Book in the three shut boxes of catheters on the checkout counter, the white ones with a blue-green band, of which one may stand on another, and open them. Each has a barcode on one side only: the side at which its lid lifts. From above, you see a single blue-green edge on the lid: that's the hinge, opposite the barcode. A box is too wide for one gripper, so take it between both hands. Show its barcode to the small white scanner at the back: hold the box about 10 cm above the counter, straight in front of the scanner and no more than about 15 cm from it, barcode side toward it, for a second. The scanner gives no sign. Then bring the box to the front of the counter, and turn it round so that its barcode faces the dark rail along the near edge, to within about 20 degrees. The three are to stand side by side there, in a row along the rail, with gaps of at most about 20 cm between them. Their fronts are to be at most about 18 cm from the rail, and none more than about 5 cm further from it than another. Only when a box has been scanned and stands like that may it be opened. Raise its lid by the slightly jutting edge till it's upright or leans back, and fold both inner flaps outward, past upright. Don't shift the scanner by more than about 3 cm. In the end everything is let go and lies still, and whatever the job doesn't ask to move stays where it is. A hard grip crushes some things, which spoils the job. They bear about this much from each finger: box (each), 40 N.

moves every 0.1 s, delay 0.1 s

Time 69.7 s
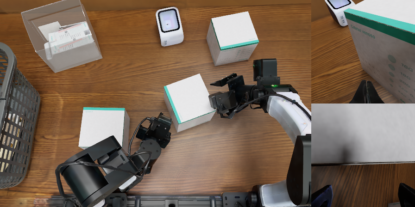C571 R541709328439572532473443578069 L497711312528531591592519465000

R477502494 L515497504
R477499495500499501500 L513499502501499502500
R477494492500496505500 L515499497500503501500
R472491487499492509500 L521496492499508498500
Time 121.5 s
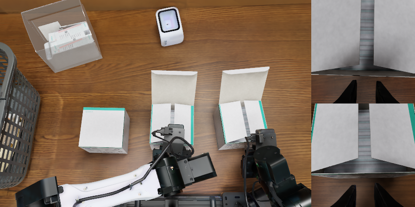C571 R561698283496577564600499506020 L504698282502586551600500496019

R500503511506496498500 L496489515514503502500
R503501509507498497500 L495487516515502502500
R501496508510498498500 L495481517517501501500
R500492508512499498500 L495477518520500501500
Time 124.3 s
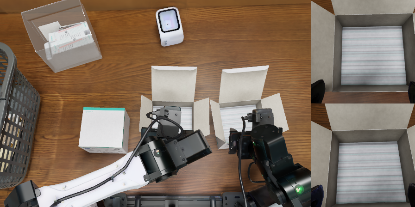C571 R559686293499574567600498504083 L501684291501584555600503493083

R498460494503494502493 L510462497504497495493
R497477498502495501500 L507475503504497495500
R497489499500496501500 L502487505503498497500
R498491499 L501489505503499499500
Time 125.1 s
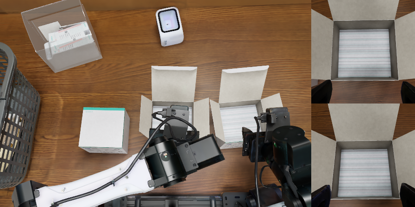C571 R561674291496572569600499508072 L505675289503583556600501494072

L499497502
L499498501
hold
hold
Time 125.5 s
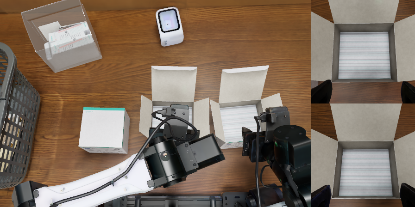C571 R560674291495572569600499509072 L505674289502582557600501494072

hold
R503495501501502501500 L488498497499501500494
R506491501502503502500 L476495494498503501494
R510483502505503504500 L454492488495506502481
R512478502507503505500 L437493483491510503484
R512474502511500505500 L431503480489513503473
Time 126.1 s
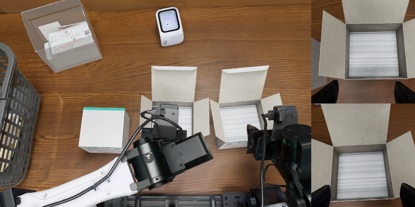C571 R564670292498571571600501502072 L495670288502583556600502493055

R509471502515498505500 L433513478488515503480
R507470503518495502500 L437529476487514504472
R505468503520493500500 L442539475488512503480
R504468503519492497500 L447548475489507501479
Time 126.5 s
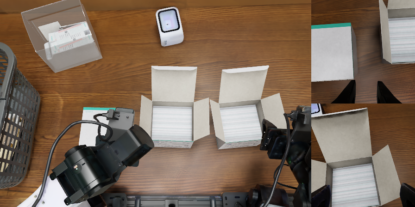C571 R572662293501560580600505495072 L470672284504587549599502489017

R502468503519492495500 L451551476491502499487
R499472503515492494500 L464545481493499498500
R497476502511493495500 L476536485496498498500
R495484502507494496500 L492541491497502498500
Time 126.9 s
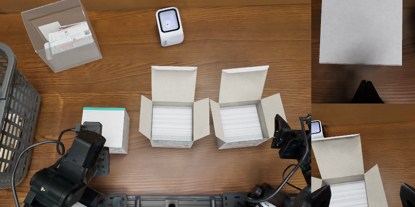C571 R576654293503547588600502496072 L451685278499589545600501499000

R495490502505495497500 L501549495499504498500
R496495502503496499500 L505548498500505498500
R497496501503498499500 L505541500501504498500
R497497501502498499500 L504526500501503498500
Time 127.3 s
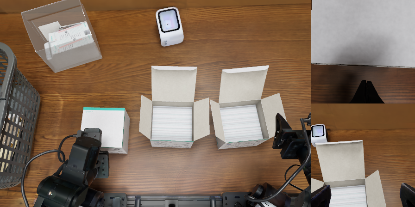C571 R575652294501543590600500499072 L449697278500588547600501499000

R498497501 L503517497499503499500
R499498501 L503510497499503499500
R498498501 L503509498499503498500
L503509498499502498500
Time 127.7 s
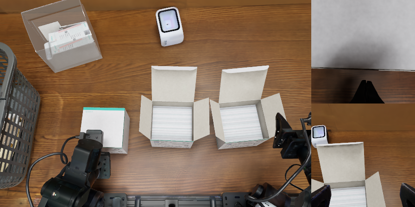C571 R575651294500542591600499500072 L449700278500588548600501499000

L504509497498502498500
L504507497498502499500
L503504499
L502502499
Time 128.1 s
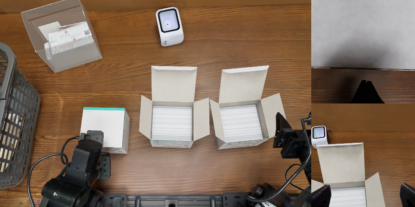C571 R575651294500542591600499500072 L449702278501588547600500498000

L502501499
hold
hold
hold
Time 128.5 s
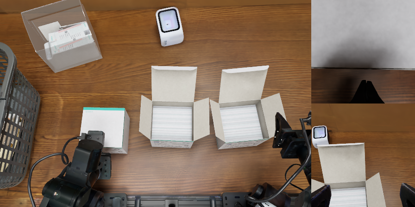C571 R575651294500542591600499501072 L449702278501588547600500497000

hold
L500501506507500499500
L501501513514501499500
L500500514511501500500
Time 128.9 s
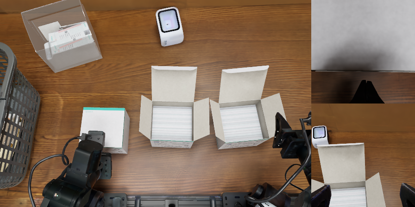C571 R575651294500542591600499501072 L450703279503586551600498497000

L498499512505500502500
L496496508501500503500
L496493506
L496488505
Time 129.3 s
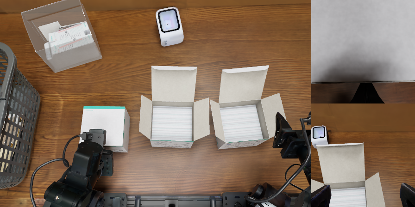C571 R575651294500542591600499500072 L451703282505582557600498495000

L497481507
L498474508503499501500
L498471508505499500500
L498466509507499500500
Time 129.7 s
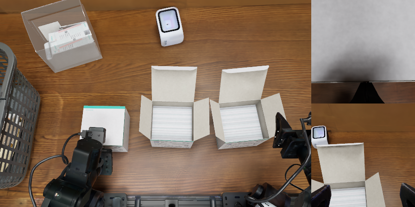C571 R575651294500542591600499500072 L451700282504583555600499495000

L498462509508499500500
L498459512509499501500
L497459514509499501500
L496464514508498502500
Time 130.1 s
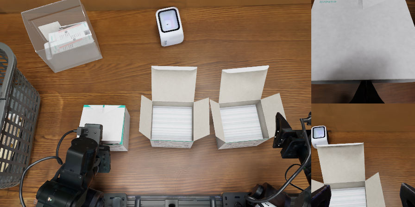C571 R575651294500542591600499500072 L451691284505579561600497495000

L496469513507499502500
L497486500503498501500
L497501488499498500500
L498513489496500501500
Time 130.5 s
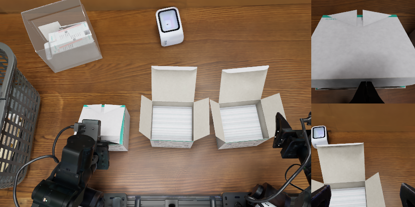C571 R575651294500542591600499500072 L451686285506577563600498494000

L500520497494501501500
L500513511496501502500
L500499523500501501500
L498480528506500501500
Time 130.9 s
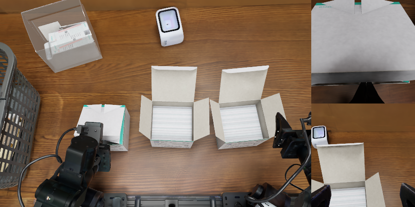C571 R575651294500542591600499500072 L452690286505579561600498494000

L498466527510500501500
L498454531518500501500
L496452534523499502500
L497467538521500502500
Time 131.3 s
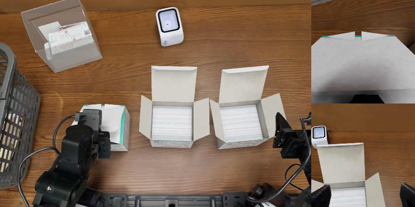C571 R575651294500542591600499500072 L452682295506570571600498493000

L499479542518501501500
L499485549511501501500
L500487553504501502500
L500492553
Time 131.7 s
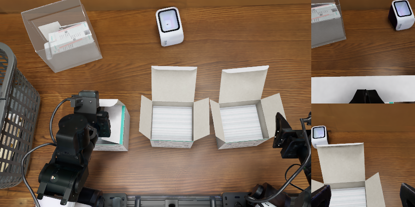C571 R575651294500542591600499500072 L453673311507553585600498493000

L499490552503500501500
L497492539504499500500
L496492530504499500500
L493496502501498501500
